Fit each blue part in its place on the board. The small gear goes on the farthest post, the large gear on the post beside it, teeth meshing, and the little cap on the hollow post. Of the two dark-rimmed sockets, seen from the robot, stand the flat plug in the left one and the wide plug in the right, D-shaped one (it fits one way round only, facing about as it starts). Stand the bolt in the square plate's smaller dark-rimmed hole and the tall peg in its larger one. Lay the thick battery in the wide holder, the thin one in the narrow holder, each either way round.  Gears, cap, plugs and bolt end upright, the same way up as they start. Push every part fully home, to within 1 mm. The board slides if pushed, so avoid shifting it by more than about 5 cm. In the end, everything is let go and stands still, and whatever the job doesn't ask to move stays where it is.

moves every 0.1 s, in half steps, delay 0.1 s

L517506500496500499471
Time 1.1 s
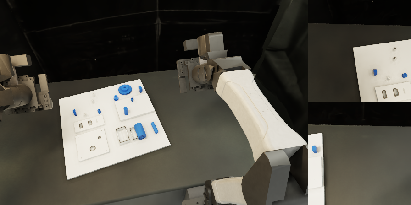C550 R536629377487571570598500518074 L412627354486569571598500519074

L534514500491498497471
L575530500483496495485
L607550498472492492507
L630572492460486489500
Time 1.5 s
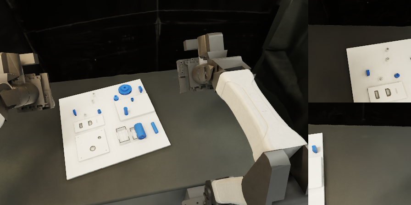C550 R536629377487571570598500518074 L420627356489569572599499516046

L630588481450480491500
L626592474446476492500
L623588471448474494500
L623584471449474495500
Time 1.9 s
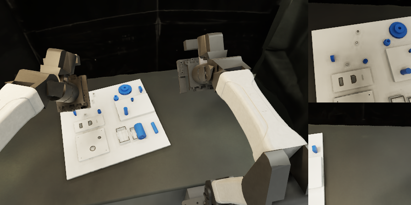C550 R536629377487571570598500518074 L442634358494579560599495516046

L623584469449474498500
L624584470449476498500
L625582468449478498500
L621580467450478499500
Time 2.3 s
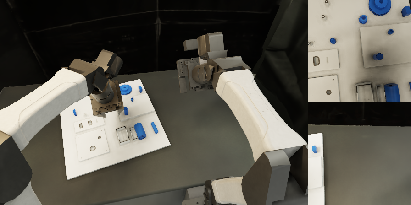C550 R536629377487571570598500518074 L469645359496591541597494524046

L618578464449482498500
L591566460455484498500
L564556457460486501500
L525540454468490505500
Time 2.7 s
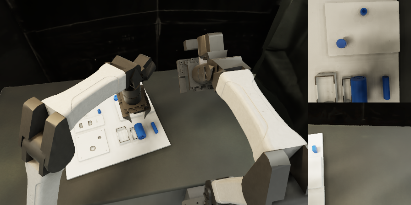C550 R536629377487571570598500518074 L488653361497596529595494530046

L504528459475492506500
L494524463479496507500
L492526468482498507500
L493524470482498507500
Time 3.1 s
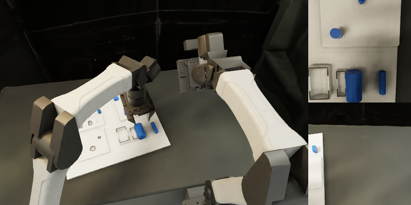C550 R536629377487571570598500518074 L491655359497597522594495534046

L494524472483498506500
L495524476486500506500
L497518483490500504500
L498512490494500503500
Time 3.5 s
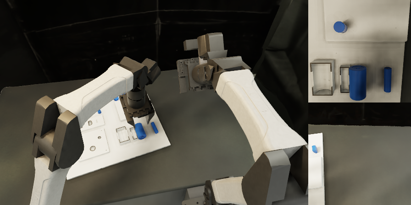C550 R536629377487571570598500518074 L491657356495598517594498535046

L498506493
L500504497
hold
hold
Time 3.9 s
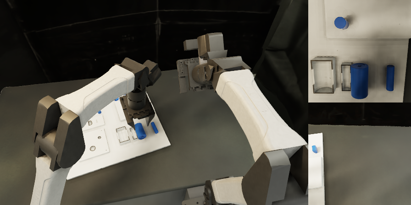C550 R536629377487571570598500518074 L491658355495599515594500535046

L497512503497500500500
L494524509
L490544516493500499500
L486562526491500497500
L489564528493500496500
L488558536
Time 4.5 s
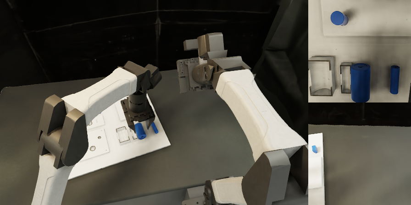C550 R536629377487571570598500518074 L490663355494599509594503535046

L492542534504502493500
L498530531507502493500
L500522528508502494500
L500518528508502494500
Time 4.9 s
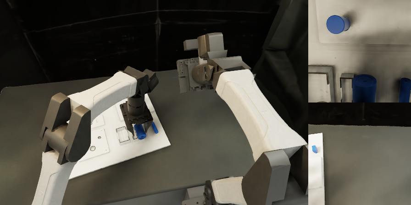C550 R536629377487571570598500518074 L489669356494600506593504536046

L498516525507502496500
L497512523507502496500
L497512523506502497500
L496510521506502497500
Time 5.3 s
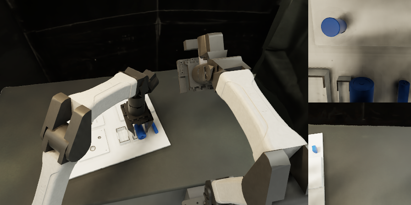C550 R536629377487571570598500518074 L490670357495600507593502536046

L496508521506502497500
L496506518506500497500
L497504514
L499504507
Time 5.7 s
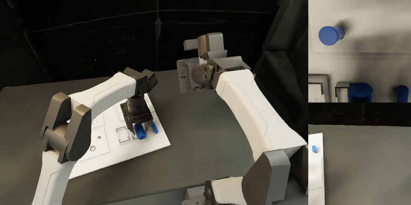C550 R536629377487571570598500518074 L489671359496599509594501535046

hold
hold
hold
hold
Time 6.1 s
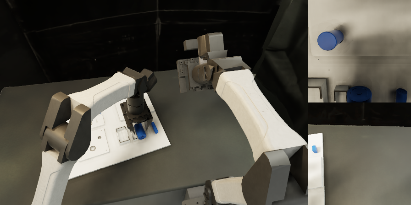C550 R536629377487571570598500518074 L489672360496599510594500535046

hold
L500500497499500501460
L499500499500500500460
L499500499500500500468
L500500497500500500471
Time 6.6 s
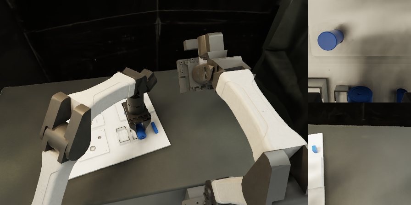C550 R536629377487571570598500518074 L489672359496599510594500535029

L500500497500500500471
L500500497500500500471
L499490499
L499478499
L491450494499500499490
L483420492496500499490
L457402478490500496490
L434392467484500493490
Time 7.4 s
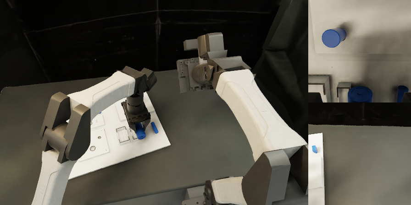C550 R536629377487571570598500518074 L488669359496600508594501535029

L413420457480502492490
L407438455479504490490
L433470466484504490490
L460492481490506493490
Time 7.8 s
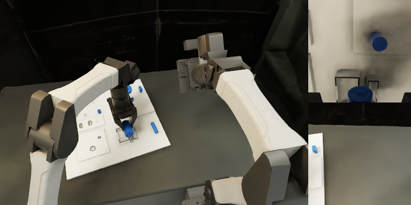C550 R536629377487571570598500518074 L476663356499600499593502537029

L487498493497506494490
L500494503503506494490
L507492507506504494490
L509494508506504494490
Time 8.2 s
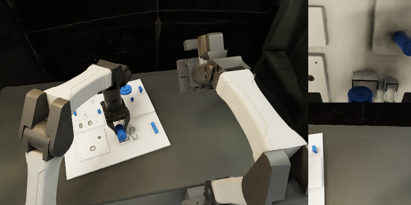C550 R536629377487571570598500518074 L471665354499600493593503536029

L507492507506502494490
L507488507504502496490
L507486507504502496490
L507486507504502496490
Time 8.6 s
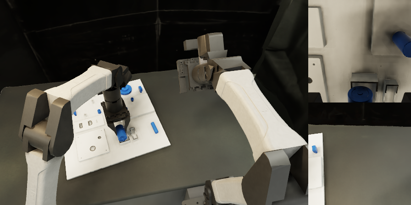C550 R536629377487571570598500518074 L471666354500600493594503535029

L507486507504502496490
L506486508506502497490
L504486507506502497490
L504486507
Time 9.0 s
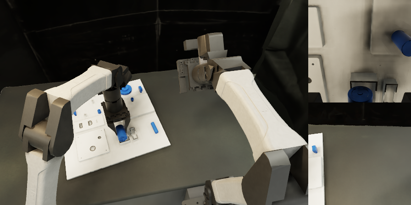C550 R536629377487571570598500518074 L472666354500600493594502535029

L504486507
L504488507
L504488507
L503490506
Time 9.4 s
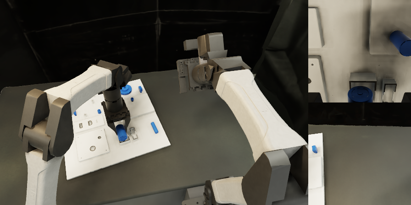C550 R536629377487571570598500518074 L472666354501600494594502534029

L501490504
L500492503
L500492500
L500494500
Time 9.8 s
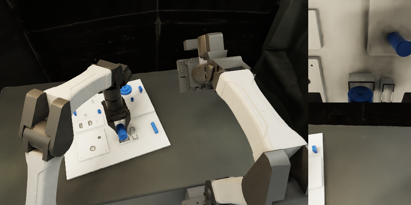C550 R536629377487571570598500518074 L472665355501600495594501534029

L500496500
hold
hold
hold
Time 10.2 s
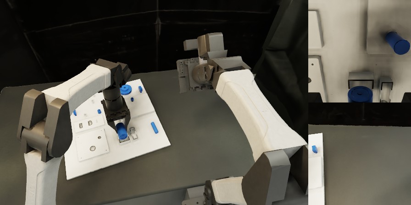C550 R536629377487571570598500518074 L472664355502600496594500534029

L500508500496498499490
L500512500494498497490
L501516501
L500522503
L496522507
L493524510
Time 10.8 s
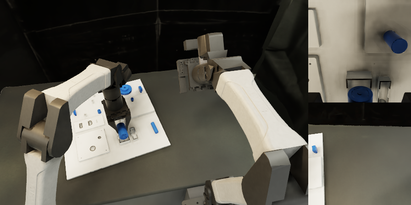C550 R536629377487571570598500518074 L473664355503600496594498534029

L490524513
L490526516494498503490
L489528511494498503490
L487534507494498506490
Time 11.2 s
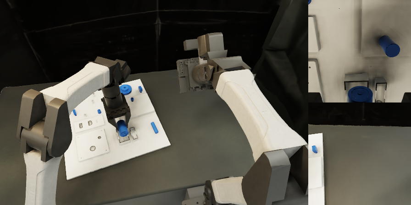C550 R536629377487571570598500518074 L473663357505600499594496534029

L487538502494498509490
L487540502497498509490
L487542499499498510490
L487544496499498510490
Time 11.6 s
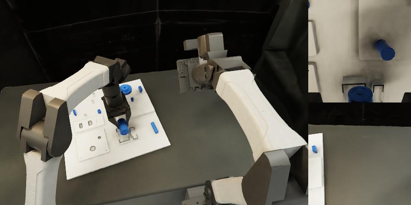C550 R536629377487571570598500518074 L473663359505600501594495534029

L484544490499498513490
L484538490502498513490
L484534493504498513490
L486532492507498513490
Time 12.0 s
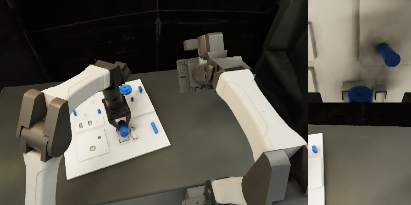C550 R536629377487571570598500518074 L473666359505600502594495534029

L487534490506498514490
L490536487504496515490
L490538485503496514490
L491538480502496513490
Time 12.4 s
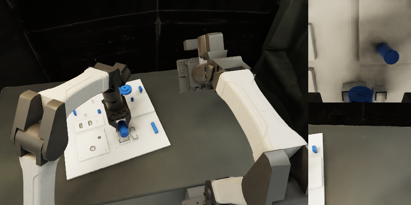C550 R536629377487571570598500518074 L473666359504600507594494533029

L490538482499496513490
L490538482495496511490
L490536482492496511490
L490536482492496511490
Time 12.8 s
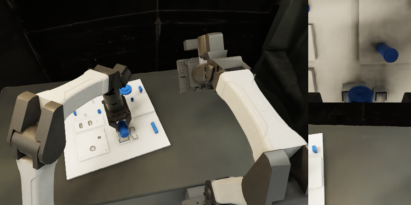C550 R536629377487571570598500518074 L473667358503599511594494533029

L490536482492496511490
L490536482492496511490
L490536482492496509490
L490534482492498509490
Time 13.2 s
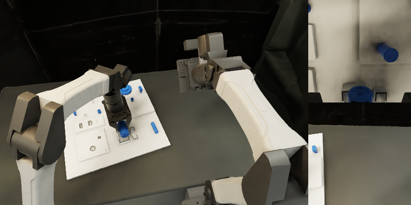C550 R536629377487571570598500518074 L473667358502599512594494534029

L490534482490498507490
L490534482489498509490
L490534482489498509490
L490534482489498509490
L490534482489498509490
L490534482487500507490
L490534482487500507490
L490534482487500507490
L490534482487500507490
L494508492497500503490
L499484499504500499490
L499476499506500497490
L499468499507500496490
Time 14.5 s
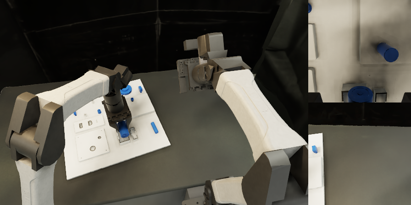C550 R536629377487571570598500518074 L473667358501599513594494534029

L500462497506500497490
L501454499506500497490
L501444490496500496490
L500434480486500497490
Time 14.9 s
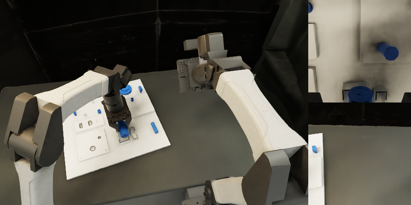C550 R536629377487571570598500518074 L473666358501599513594494534029

L500440472473500496490
L497464463460500498490
L491506461459500499490
L488534463460500501490
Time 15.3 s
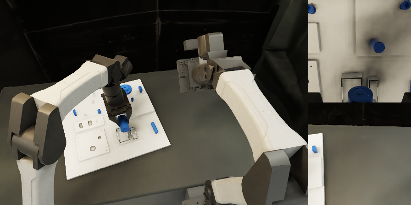C550 R536629377487571570598500518074 L474658358503600508594495534029

L485530472472500500490
L487520487483500497490
L490508493489500497490
L491508494490500496490
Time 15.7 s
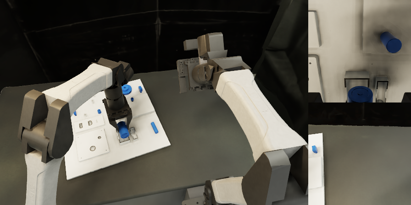C550 R536629377487571570598500518074 L474663356501600498594500535029

L493508493490500496490
L493506493490500496490
L493506493490500496490
L493508493490500496490
L493506493490500496490
L493506493491500497490
L496502493493502499490
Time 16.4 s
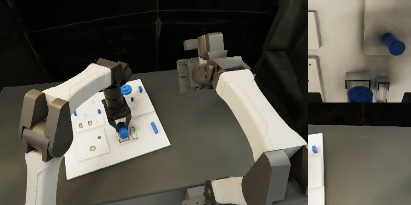C550 R536629377487571570598500518074 L473664356503600496594499535029

L498496493
L500496494
L501494499
L501494501
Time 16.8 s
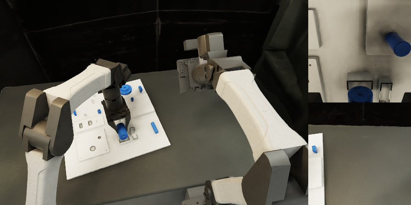C550 R536629377487571570598500518074 L472665355503600493594499535029

L501496504
L503496506
L503496506
L503496506
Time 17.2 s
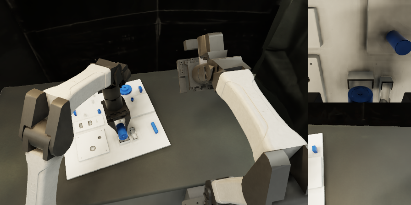C550 R536629377487571570598500518074 L472665355503600493594499535029

hold
hold
hold
hold
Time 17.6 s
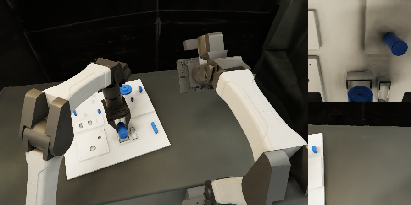C550 R536629377487571570598500518074 L473664355503600494594499535029

hold
L499508499499498501490
L497514500
L497518500
L496520499
L496518499
L496520499
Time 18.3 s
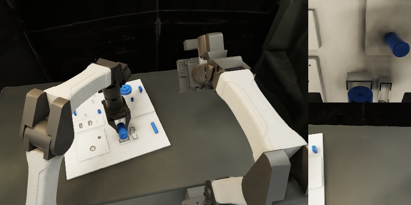C550 R536629377487571570598500518074 L473665355503600493594499535029

L496520499
L496518499
L496518499
L496516499
L497514500
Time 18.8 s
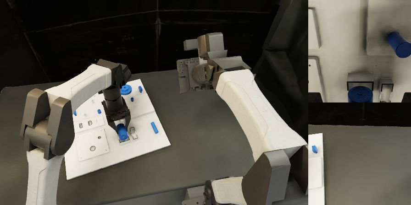C550 R536629377487571570598500518074 L472666355503600492594500535029

L499508507
L500504508
L500500508
L499500504
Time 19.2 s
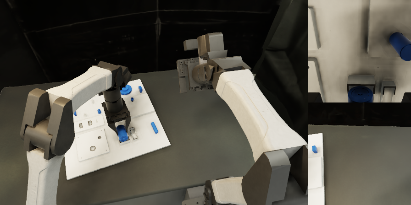C550 R536629377487571570598500518074 L472667355503600492594500535029

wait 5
L499498504
L497498509
L496498513
L496496516
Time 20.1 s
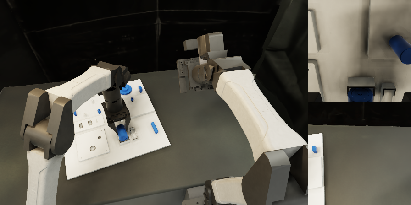C550 R536629377487571570598500518074 L472668355503600492594500535029

L497492517
L497490517506500500490
L497492517510500501490
L497492517511500503490
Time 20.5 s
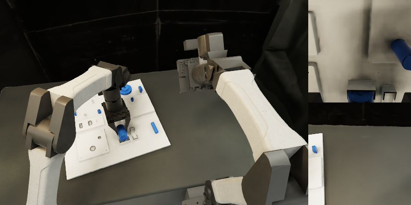C550 R536629377487571570598500518074 L472669356503600491593500536029

L497494517514500503490
L497498517516500504490
L496500518520500505490
L496496518521502507490
L495492517523502508490
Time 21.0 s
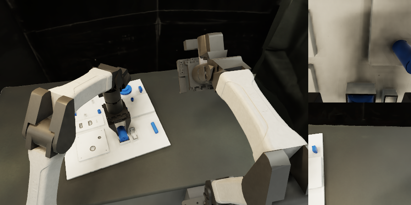C550 R536629377487571570598500518074 L472670355504600492593500536029

L495496517524502510490
L495498514523502511490
L493500513523502511490
L494500509520500511490
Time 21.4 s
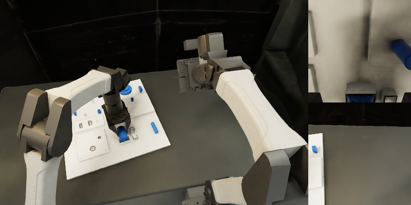C550 R536629377487571570598500518074 L472671355503600497593498536029

L496502507519500510490
L496500507514500511490
L496500507511500508490
L494498506509500508490
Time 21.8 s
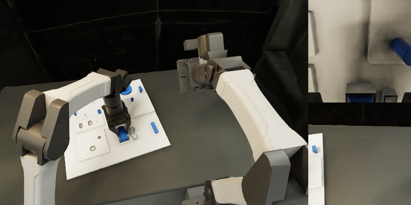C550 R536629377487571570598500518074 L472671355502600502593498536029

L496498507509500508490
L494498506509502508490
L496498507509502508490
L496498507509502506490
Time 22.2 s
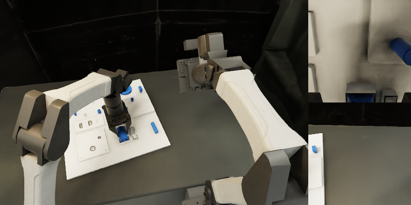C550 R536629377487571570598500518074 L472671355501600502593498536029

L496498507507502504490
L496498507
L497498506
L497498506
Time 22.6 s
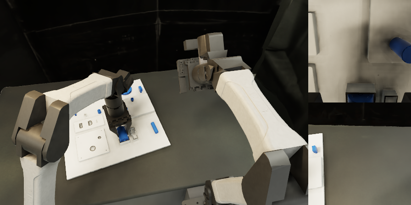C550 R536629377487571570598500518074 L472671355499600505593500536029

L499498504
L499498504
L499498504
L499498504
L499498504
L499500504
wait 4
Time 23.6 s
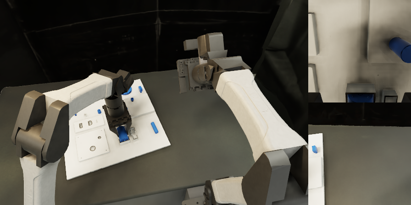C550 R536629377487571570598500518074 L472671355498600505594500535029

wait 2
L500500500
hold
L500500500500498500514
L500500500500498500511
